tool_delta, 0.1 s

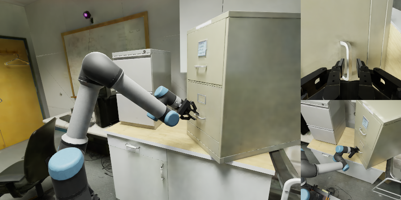R 264 331 874, 76 62 19, -60 78 -15, 25. Camera 563, -1 23 97, 100 6 0

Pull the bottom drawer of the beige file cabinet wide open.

R496498508500499500501
